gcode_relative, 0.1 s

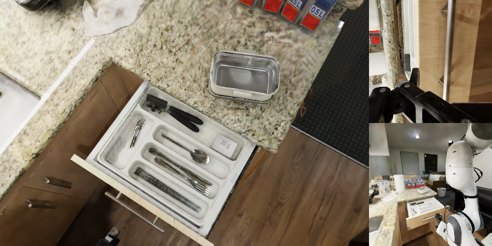R 389 202 -60, 94 -4 -34, -34 1 -94, 84. Camera 507 61 794, 27 16 -95, 50 -87 0

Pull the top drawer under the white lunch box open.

G91 G1 X0.0 Y0.0 Z0.0 A0.0 B0.0 C0.0 S84.0
